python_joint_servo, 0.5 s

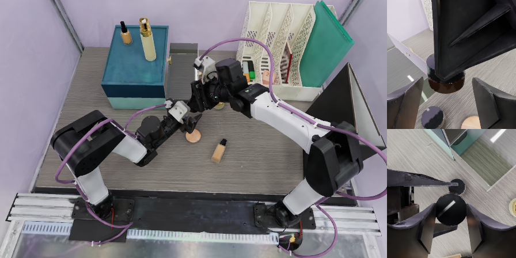R joints 36 95 73 -14 -18 2, 344 9 175, 44 70 -56, 74 -64 -20, 43. L joints -41 102 27 80 2 9, 337 18 135, 73 -67 7, -66 -74 -15, 66. Camera -128 7 834, 48 1 -88, 4 -100 1
right.servo_j([0.625, 1.657, 1.278, -0.248, -0.310, 0.026])
right.gripper.move(0.043)
left.servo_j([-0.711, 1.789, 0.472, 1.388, 0.035, 0.158])
left.gripper.move(0.066)

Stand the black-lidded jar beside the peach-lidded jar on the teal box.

right.servo_j([0.625, 1.657, 1.277, -0.251, -0.308, 0.026])
right.gripper.move(0.000)
left.servo_j([-0.711, 1.794, 0.477, 1.398, 0.023, 0.157])
left.gripper.move(0.000)
